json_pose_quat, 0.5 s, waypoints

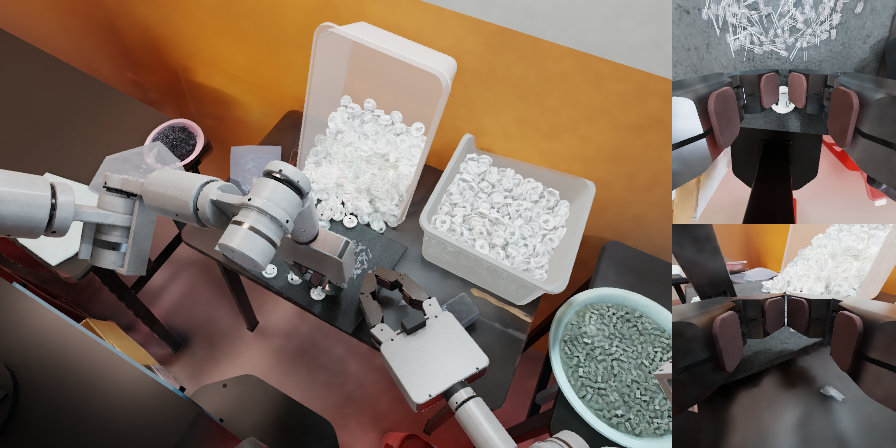R 479 -116 64, 54 81 -23, 83 -56 -2, 12. L 426 -24 23, 15 0 -99, 2 -100 0, 19. Camera 75 -252 932, 47 26 -85, 49 -87 0
{"right": {"position": [0.479, -0.116, 0.064], "rotation": [0.300, -0.696, -0.362, -0.543], "gripper": 0.012}, "left": {"position": [0.426, -0.024, 0.023], "rotation": [0.001, 0.997, 0.010, 0.076], "gripper": 0.019}}

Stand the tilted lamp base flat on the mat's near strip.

{"right": {"position": [0.479, -0.116, 0.063]}, "left": {"position": [0.425, -0.026, 0.030], "rotation": [-0.008, 0.997, 0.009, 0.080], "gripper": 0.032}}
